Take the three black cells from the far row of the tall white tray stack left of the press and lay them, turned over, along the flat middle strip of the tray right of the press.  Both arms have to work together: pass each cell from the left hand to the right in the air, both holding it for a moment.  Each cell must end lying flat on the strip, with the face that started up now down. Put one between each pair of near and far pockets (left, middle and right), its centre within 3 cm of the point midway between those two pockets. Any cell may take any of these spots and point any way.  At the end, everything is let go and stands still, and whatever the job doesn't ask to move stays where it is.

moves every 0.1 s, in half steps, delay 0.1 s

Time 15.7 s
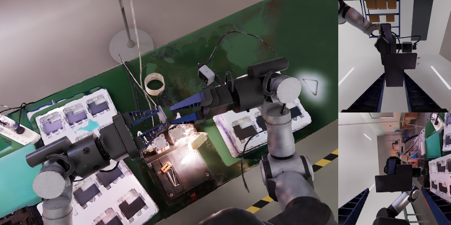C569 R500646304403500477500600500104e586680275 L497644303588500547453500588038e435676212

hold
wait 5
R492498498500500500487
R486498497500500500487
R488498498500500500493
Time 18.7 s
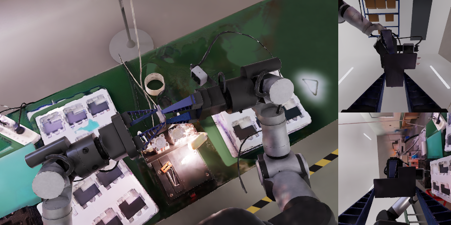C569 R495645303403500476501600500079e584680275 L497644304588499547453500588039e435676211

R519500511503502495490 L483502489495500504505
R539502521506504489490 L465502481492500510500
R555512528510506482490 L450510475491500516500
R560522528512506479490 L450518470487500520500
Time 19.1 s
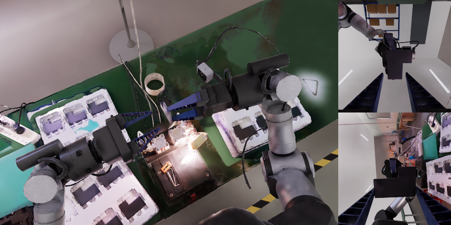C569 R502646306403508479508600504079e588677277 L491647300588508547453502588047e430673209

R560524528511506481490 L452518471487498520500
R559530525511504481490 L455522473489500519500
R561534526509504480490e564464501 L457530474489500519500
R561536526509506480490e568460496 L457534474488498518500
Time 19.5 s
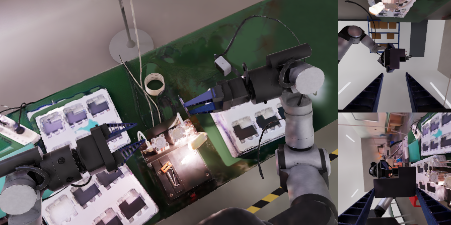C569 R512650311404522482520597511079e596672280 L482652295586524546452503588047e423668205

R537528516506504485490 L473520483492498510500
R536528513505502487490 L475522484492500510500
R551536519508504481490 L467536477489500517500
R562542525510506478490e554462489 L459542475487498520500
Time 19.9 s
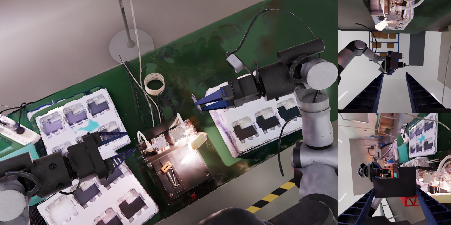C569 R522656315407534486532593516079e605667279 L475658291583536544452505587047e419665201

R538526514507502488490e547466489 L476526485492498511500
R539532512503502486490 L479526484492500511500
R550542516507504479490 L469540478489500517500
R559544521510504478490 L461546476488498518500
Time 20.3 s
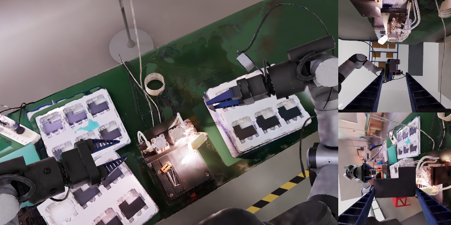C569 R531663319411545491543588521079e613660278 L469665286578548541450506587047e416661198

R537526511507502488490e532470488 L476528485492498511500
R538528514505502487490e534464487 L479528484492498511500
R552542517507502479490 L470540477489500517500e494494490
R559546521508504477490 L464548474487500520500e495494488
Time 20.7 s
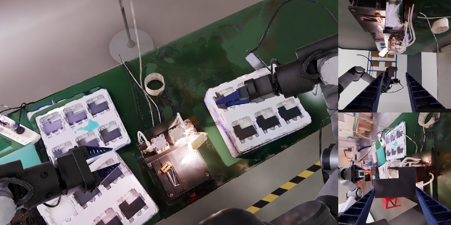C569 R540670323417556495553581526079e619655276 L463673282571559538449507586047e414658195

R537528511505502487490 L478526486493498512500
R537528511505502487490e522472489 L478526486492498511500
R552538517506502481490e526464489 L469540478489498517500
R561546517506502476490 L463546475488498518500
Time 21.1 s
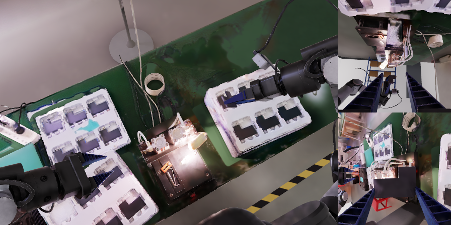C569 R551677327426567501564571529079e623650274 L456681278562571534447507584047e412657193

R537528511505502487490 L480528482492500511500
R538528509505502487490 L480528482492500511500
R552538517507502479490 L469538478490498518500
R558542518508502477490e515472493 L464544474488498518500
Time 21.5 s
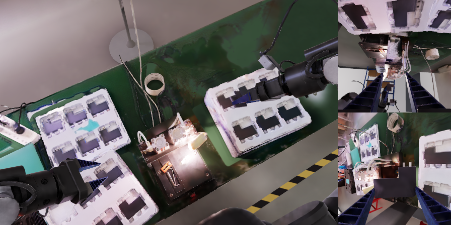C569 R558683330433574505572562532079e625647273 L450688274555578529445507583047e411655191

R535526510505500487490e513476493 L480528482492498511500
R540530510503500486490 L479530484492498511500
R552538517506500481490 L470540479490498518500
R558544518506502476490 L466548475487498520500
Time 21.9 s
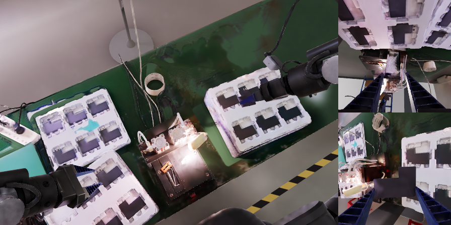C569 R569691334445583509580549535079e627643272 L443697270543587524443506582047e410653189

R535528510503502486490 L482528483492500511500e492484493
R536530508503500486490 L481528485493500512500e492484493
R550542516506500481490 L469540481490498518500
R557548517508502477490 L470548477488498518500
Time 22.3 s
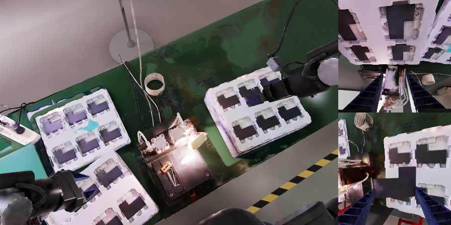C569 R576697337454588513585539536079e628642271 L438703266534592519441506581047e409651188

R535528508503502486490 L483528486493498512500
R528528504503500486490 L486528488493498512500
R535534510506498481490 L479536484490498518500
R533536507504498480490 L484536484490500515500
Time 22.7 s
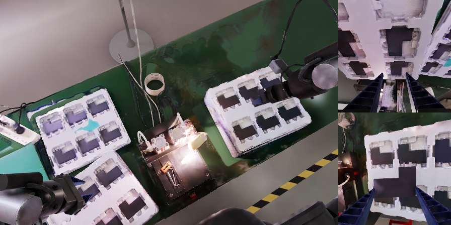C569 R585705340467593518590525537079e628642270 L432712262521597512438504579047e409651188

R523524504503500486490 L490524492494500511500
R515522501503500486490 L493522496493498512500
R512524502504500484490 L496520495492500514500e499492518
R509520500503498486490 L501516498493500512500e498490517
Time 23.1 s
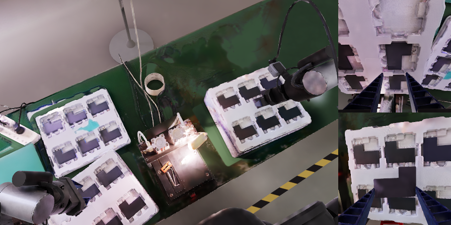C569 R590711341478595521592513537079e628641271 L430718260512599506438503578047e410651190

R506514501502498488490 L496512498494500511500
R506512501501500489490 L500510500496500507500
R502508501502500492490 L500510500497500505500
R502508501502500492490 L500510500496500507500
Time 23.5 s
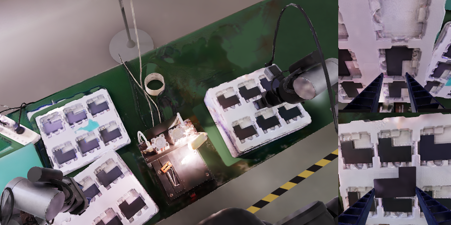C569 R591713342485596522593506537079e628641271 L429720260506600503437501577047e410651193

R500510500502498492490 L502510501496500507500
R500512500503498490490 L504510502496500507500e498488517
R500506500501500494490 L502506501e496484511
hold
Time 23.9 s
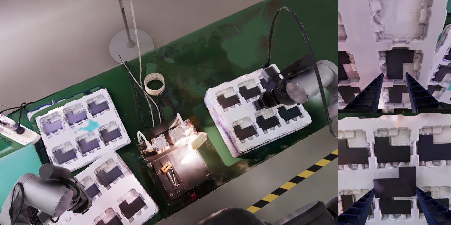C569 R591715342490597523593500538079e627642272 L429722260501600500436501577047e410650195

hold
hold
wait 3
R500512500 L502508501
R498520499 L502516501
